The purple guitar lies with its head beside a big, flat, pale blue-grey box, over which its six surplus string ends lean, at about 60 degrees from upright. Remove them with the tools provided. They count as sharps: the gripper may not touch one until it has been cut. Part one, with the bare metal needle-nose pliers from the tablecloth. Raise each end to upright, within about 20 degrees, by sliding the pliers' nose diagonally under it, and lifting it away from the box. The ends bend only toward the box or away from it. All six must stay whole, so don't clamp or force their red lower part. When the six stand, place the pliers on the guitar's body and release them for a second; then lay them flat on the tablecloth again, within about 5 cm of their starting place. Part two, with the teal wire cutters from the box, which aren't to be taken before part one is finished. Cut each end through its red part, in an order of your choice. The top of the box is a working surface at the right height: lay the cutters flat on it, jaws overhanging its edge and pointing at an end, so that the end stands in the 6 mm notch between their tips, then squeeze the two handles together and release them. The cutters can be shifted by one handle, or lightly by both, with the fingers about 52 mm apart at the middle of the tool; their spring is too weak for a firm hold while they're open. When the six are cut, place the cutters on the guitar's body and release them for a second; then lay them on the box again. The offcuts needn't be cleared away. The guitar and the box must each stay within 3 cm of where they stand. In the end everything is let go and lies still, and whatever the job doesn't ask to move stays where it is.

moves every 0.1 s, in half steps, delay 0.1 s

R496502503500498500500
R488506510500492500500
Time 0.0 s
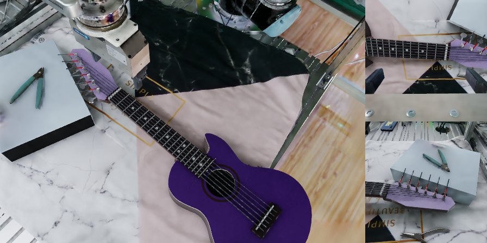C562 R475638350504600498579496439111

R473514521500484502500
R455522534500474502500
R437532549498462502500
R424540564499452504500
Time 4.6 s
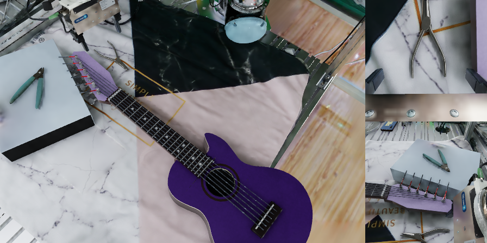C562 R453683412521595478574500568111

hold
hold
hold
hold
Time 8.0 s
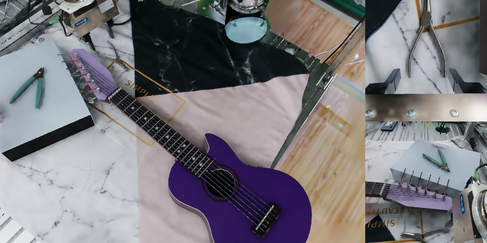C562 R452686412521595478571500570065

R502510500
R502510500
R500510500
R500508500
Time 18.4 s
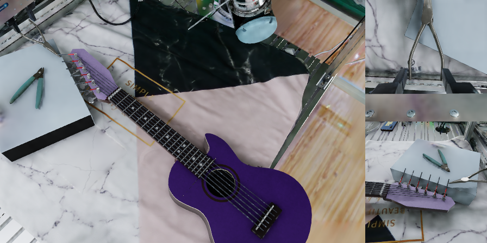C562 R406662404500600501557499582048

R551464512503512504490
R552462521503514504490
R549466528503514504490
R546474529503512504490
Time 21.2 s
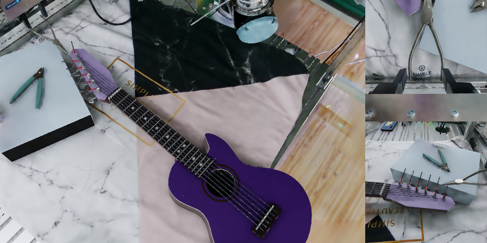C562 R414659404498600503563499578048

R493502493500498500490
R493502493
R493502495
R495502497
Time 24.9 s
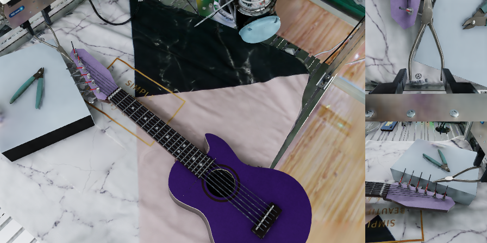C562 R417659398498600503562499579048

R470520469497490496490
R473520470497490496490
R489514471500494498490
R507508472
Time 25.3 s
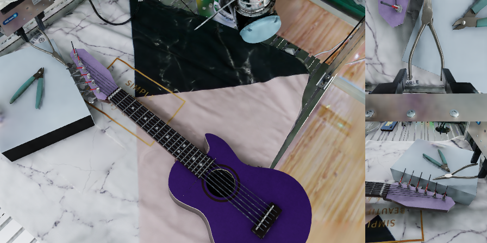C562 R413661394499600502558499581048

R524504472
R526502475
R540484495500506502490
R549464514503512504490
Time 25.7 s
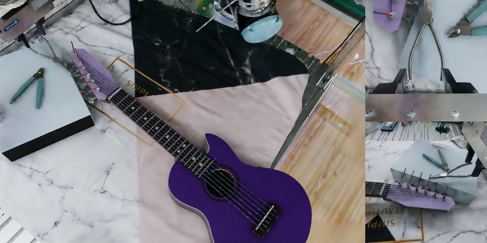C562 R415662391500600502557499582048

R551462526503514504490
R550466530503514504490
R548474530503512504490
R544480531503512504490
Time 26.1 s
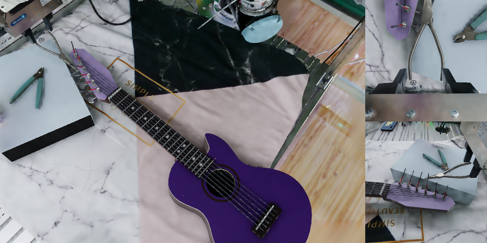C562 R420658393498600503561499579048

R542484531502512502490
R530490523502508502490
R519492517500506502490
R503500504500502500490
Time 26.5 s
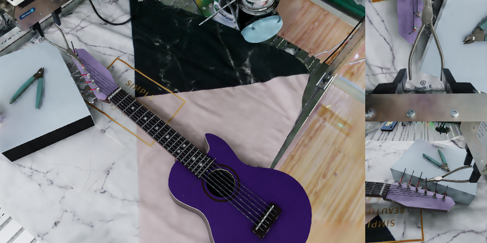C562 R425657396498600504565499576048

R489506494500498500490
R477510484498496498490
R470514477498494498490
R465516474498492498490
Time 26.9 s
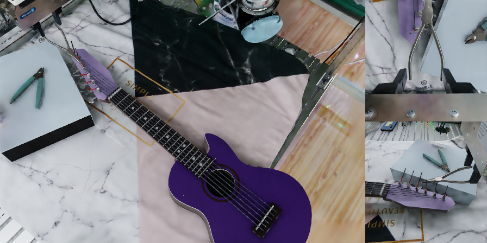C562 R425657396498600504564499576048

R467516475498492498490
R469518473498492498490
R469518471498490498490
R470520469498490498490
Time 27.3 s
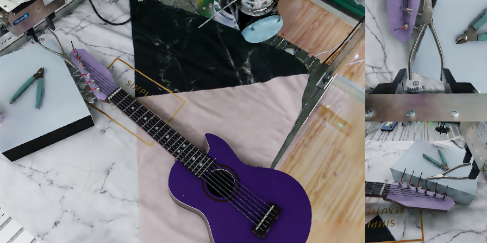C562 R421659393498600503562499579048

R470520469498490498490
R473520470498490498490
R489514471500494498490
R505508471
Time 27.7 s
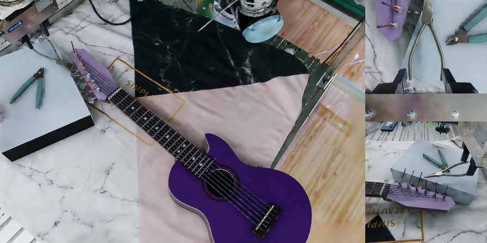C562 R418661389499600502559499581048

R522504472
R526502475
R540484495500506500490
R551466514502512502490
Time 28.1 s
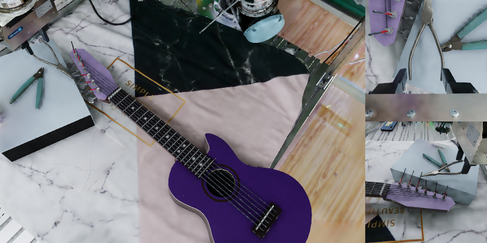C562 R418662385499600502557499582048

R553462525503514504490
R552466530503514504490
R548474532503512504490
R546480531503512504490
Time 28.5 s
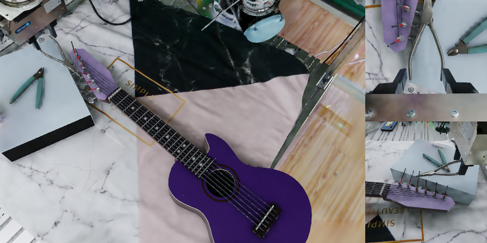C562 R424658387499600503561499579048

R542484529503510504490
R530488523502508502490
R519492515500506502490
R503500504500502500490
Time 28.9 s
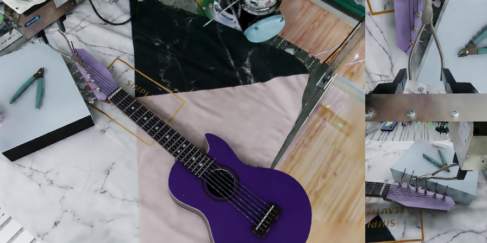C562 R429657390497600504564499577048

R489506494500498500490
R477512484500496498490
R468516479498494498490
R465516474498492498490
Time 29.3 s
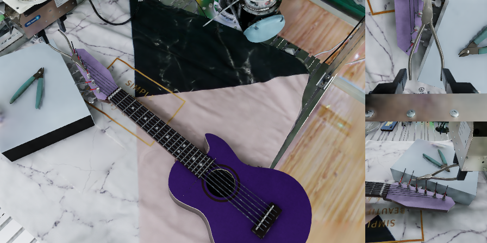C562 R428657390498600504564499577048

R467516475498492498490
R469516473498492498490
R469518471498492498490
R470520469498490498490
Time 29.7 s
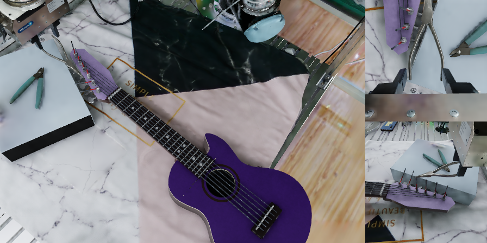C562 R425659387498600503562499578048

R470520467497490496490
R473518470498490498490
R489514471500494498490
R507508472
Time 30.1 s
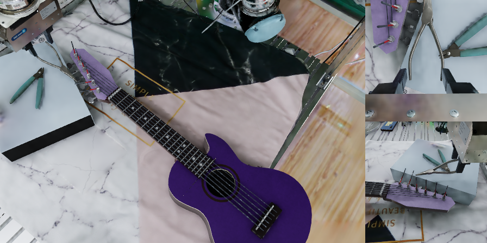C562 R421661383499600502558499581048

R522504472
R526502475
R540484495500506500490
R551466514502512502490
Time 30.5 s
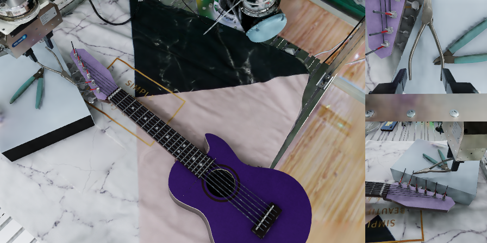C562 R422662380499600502557499582048

R553462525503514504490
R552466532503514504490
R548474532503512504490
R544482531503512504490
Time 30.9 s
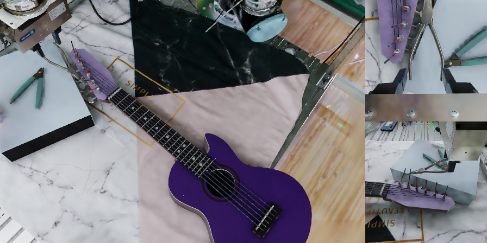C562 R428658382499600503561499579048

R542486529503510504490
R530490523502508502490
R521492515500506502490
R502500502500502500490
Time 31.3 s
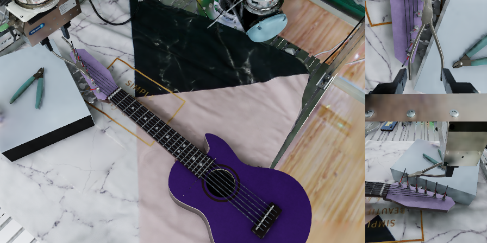C562 R433657385498600504564499576048

R488506492500498500490
R477510484498496498490
R468514477498494498490
R465516474498492498490
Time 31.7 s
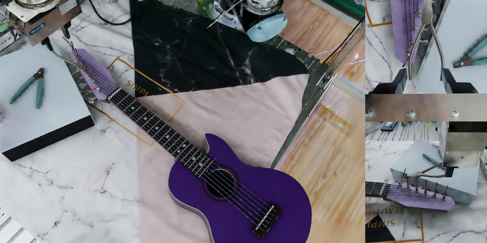C562 R432657384498600504564499576048

R467516475498492498490
R469518473498492498490
R471518471498490498490
R470520469498490498490
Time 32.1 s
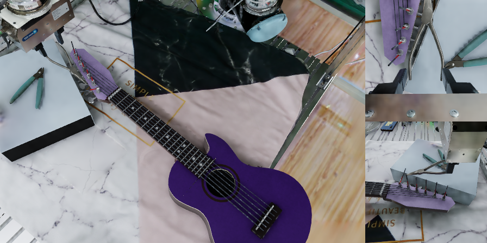C562 R428659381498600503562499579048

R470520469498490498490
R473518470498490498490
R489514471500494498490
R505508473
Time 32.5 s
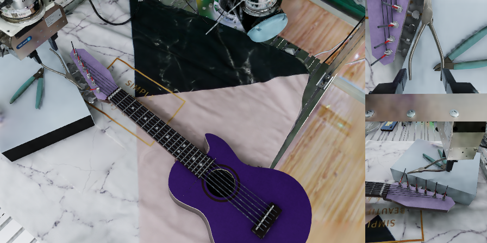C562 R425661378499600502559499581048

R522504472
R526502475
R540484495500506500490
R551466514502512502490
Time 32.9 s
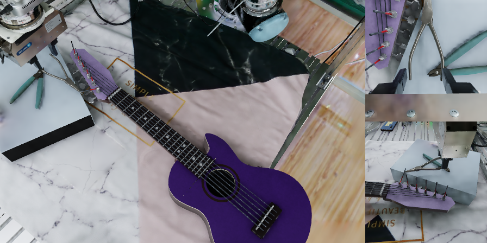C562 R426662374499600502557499582048

R553462525503514504490
R552466530503514504490
R548474530503512504490
R544482529503512504490
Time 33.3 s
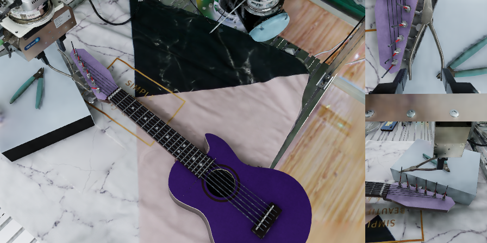C562 R432658376498600503561499579048

R539486528502510502490
R530490523502508502490
R521492517500506502490
R514494510
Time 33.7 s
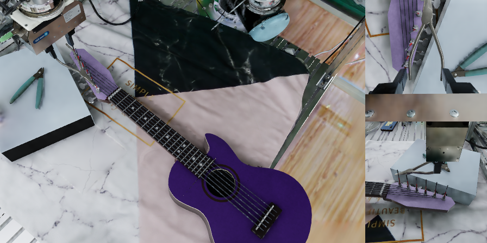C562 R436657379498600504564499576048

R497486496
R485476482
R484456476
R485442472
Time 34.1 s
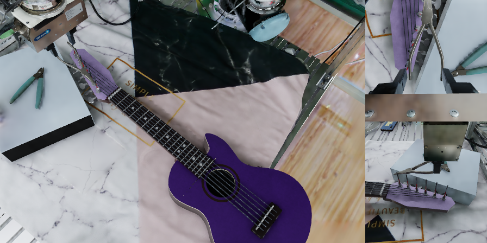C562 R436655379497600503565499576048

R490450479
R496464487
R499478494
R500490498
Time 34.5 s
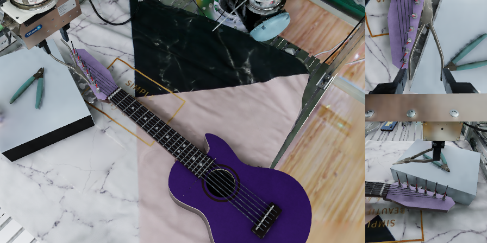C562 R435649376497600503565499576048

R500494500
hold
hold
hold
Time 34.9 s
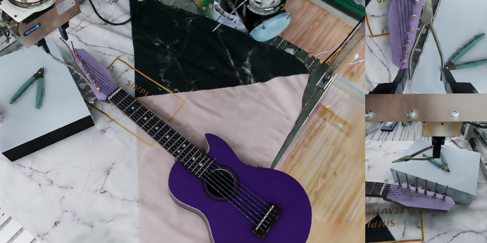C562 R435648376497600503565499576048

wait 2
R506506479
R529516422493500497490
R566530339487500494490
R620546244478498490490
R609540274480498491490
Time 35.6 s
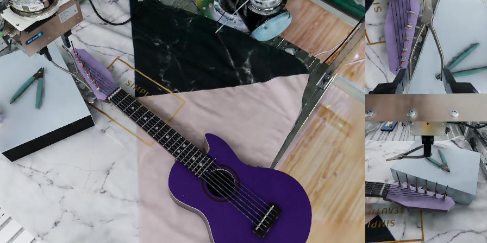C562 R438650368498600501566500575048

R665552218477498486490
R632538287482500489490
R698550235479500483490
R660538298483500487490
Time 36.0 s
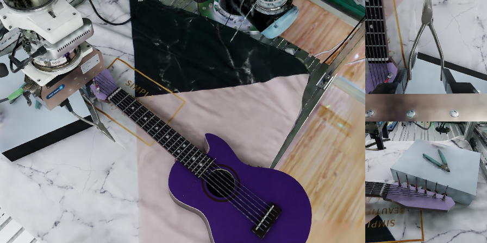C562 R454655337503600493565503576048

R735548251482498479490
R689536311487498482490
R645526362489498486490
R705534335488498480490
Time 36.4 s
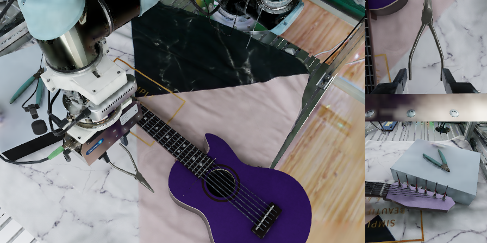C562 R478661310510598486565504576048

R661526375491498485490
R740538339492498477490
R692530378493498483490
R739534368494498477490
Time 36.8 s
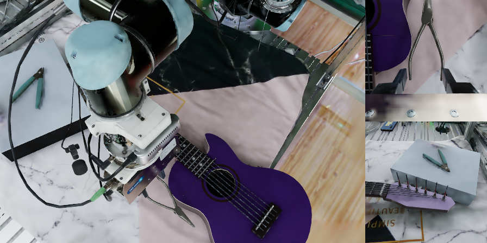C562 R500664293518597482565502576048

R682524404495498483490
R697526407497498480490
R668520427497498484490
R623516448498498488490
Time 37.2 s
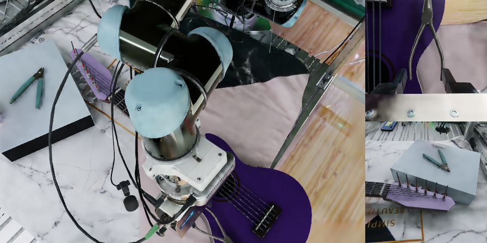C562 R524668280525595481565498576048

R580510468499498492490
R544504482
R523502490
R511500494
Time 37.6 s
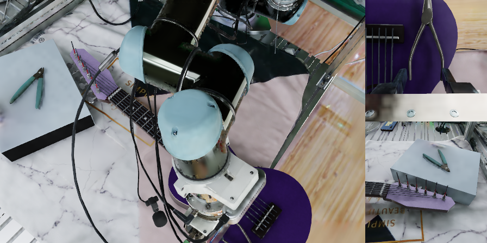C562 R536670275529594481564496577048

R506500497
hold
hold
hold
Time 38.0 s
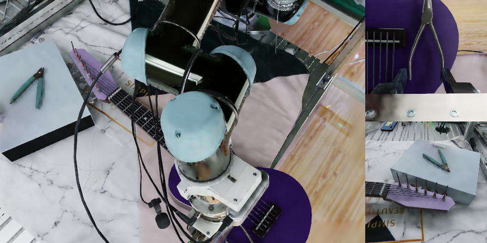C562 R537670275530593480564496577048

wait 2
R498502500
R498504500
R498506500
R498508500
R498510502
R498510502
R498510500
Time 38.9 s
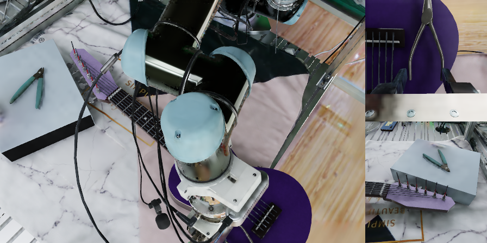C562 R537670275530593480564496577048

R498510500
R498510500
R498510500
R498510500
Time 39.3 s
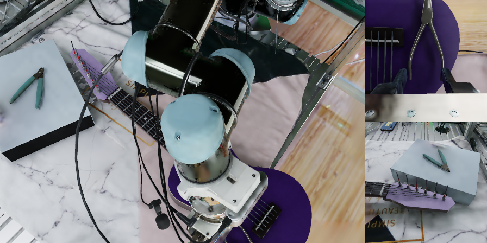C562 R537671275530593480564496577048

R498508500
R498508500
R498508500
R498508500
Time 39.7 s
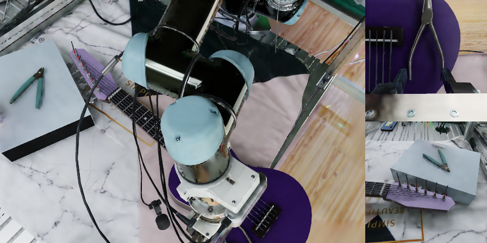C562 R537672275530593480564496577048

R498510500
R498510500
R498510500
R498508500
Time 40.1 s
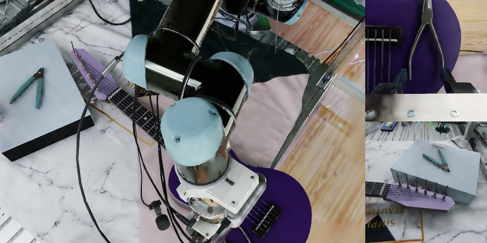C562 R537673275530593480564496577048

R500506500
R500506500
R500506500
R500506500
